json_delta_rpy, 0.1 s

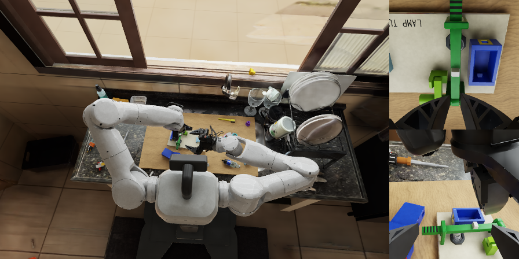R 325 16 136, 30 86 -42, 95 -27 12, 70. L 396 77 111, 28 -4 -96, 11 99 -1, 20. Camera -178 -25 1209, 47 2 -88, 6 -100 1

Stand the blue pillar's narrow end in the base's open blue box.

{"right": {"position": {"x": -5.3, "y": 1.0, "z": -1.0}, "rotation": {"roll": -0.1, "pitch": 0.6, "yaw": -0.2}, "grip": 0.98}, "left": {"position": {"x": -0.2, "y": 5.0, "z": 1.8}, "grip": 0.22}}
